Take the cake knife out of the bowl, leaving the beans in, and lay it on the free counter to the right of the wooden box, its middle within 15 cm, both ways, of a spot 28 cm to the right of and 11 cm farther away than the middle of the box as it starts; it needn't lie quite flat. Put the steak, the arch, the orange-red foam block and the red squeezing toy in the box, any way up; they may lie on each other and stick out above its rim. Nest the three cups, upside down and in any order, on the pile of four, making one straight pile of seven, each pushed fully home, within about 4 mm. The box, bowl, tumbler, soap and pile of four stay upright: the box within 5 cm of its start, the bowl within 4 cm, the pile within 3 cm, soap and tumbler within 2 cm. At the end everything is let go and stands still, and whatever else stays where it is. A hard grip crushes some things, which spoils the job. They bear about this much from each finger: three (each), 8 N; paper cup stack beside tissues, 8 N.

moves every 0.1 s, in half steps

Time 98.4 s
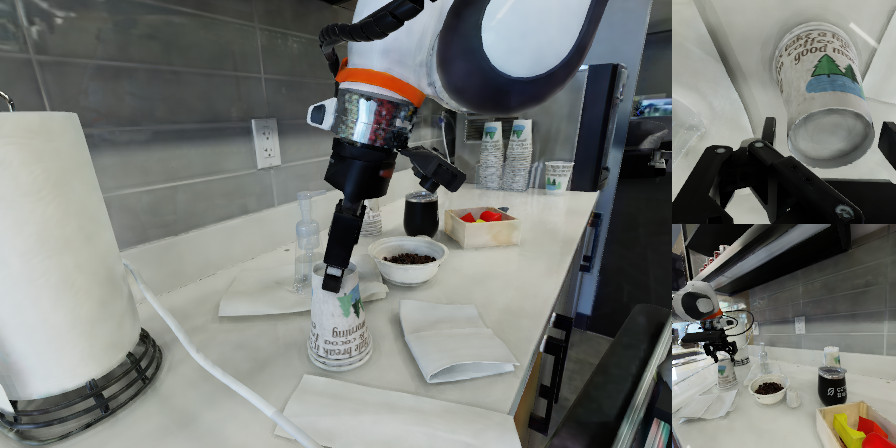C517 R495550345473596504486500401072e608423328

R502522498500500500489
R502522498
R502518498
R502518498
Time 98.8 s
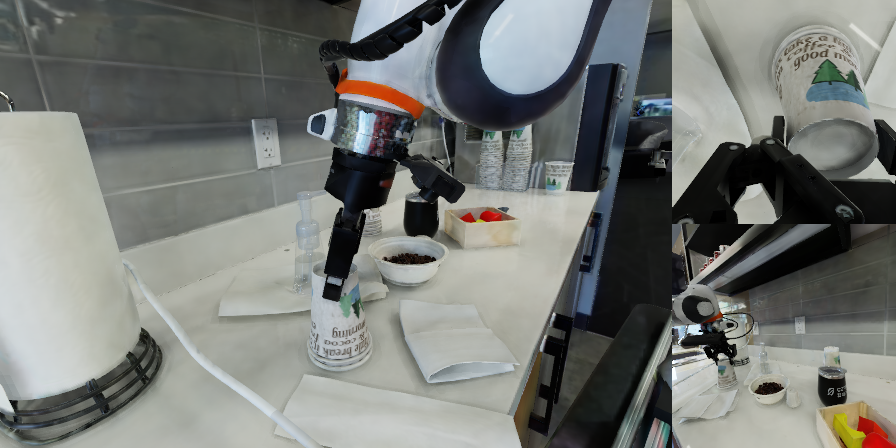C517 R495552344473596504487500401065e606423328

R502518498
R502514500
R502510500
R502506500
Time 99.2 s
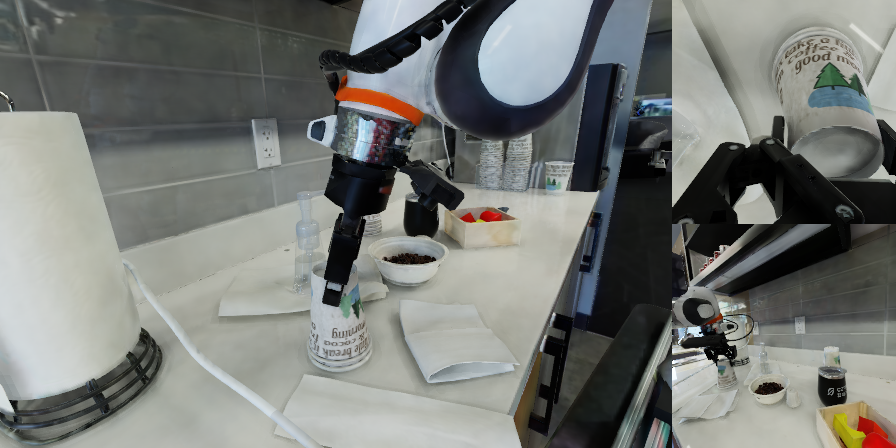C517 R495554344473596504487500401065e604423329

R504504500
R504504500
R504504500
R504504500
